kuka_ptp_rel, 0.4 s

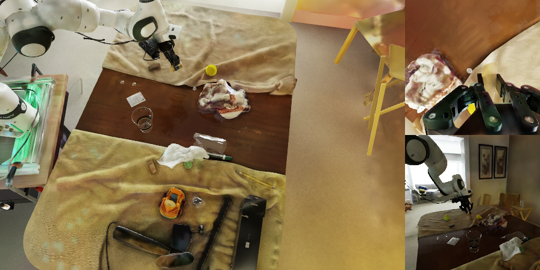R joints 4 43 19 -88 -38 133 12, 717 202 144, 23 -18 -96, -50 82 -27, 26. Camera 785 -743 1252, 3 46 -89, 100 -7 0

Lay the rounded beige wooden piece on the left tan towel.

PTP_REL {A1 10.77, A2 8.49, A3 -0.36, A4 13.85, A5 0.81, A6 -9.11, A7 12.08}
GRIP(0.0)
